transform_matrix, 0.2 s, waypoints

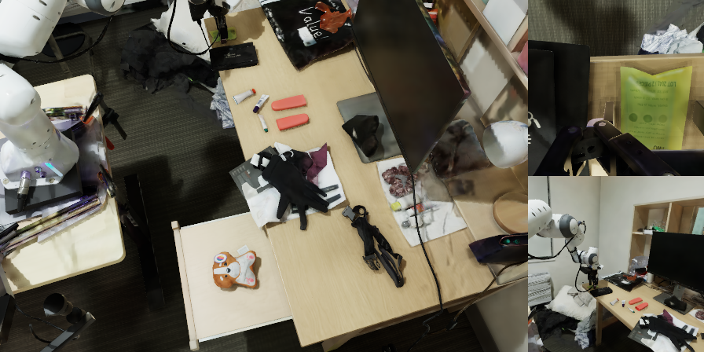R 608 404 8, -2 0 -100, 6 100 0, 74. Camera 400 -790 1202, 13 43 -89, 95 -31 -1
matrix: -0.998 0.056 -0.022 0.608 0.056 0.998 0.004 0.404 0.022 0.002 -1.000 0.008; gripper: 0.074

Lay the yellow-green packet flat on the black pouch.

matrix: -0.998 0.068 -0.009 0.606 0.068 0.998 0.003 0.400 0.009 0.002 -1.000 0.010
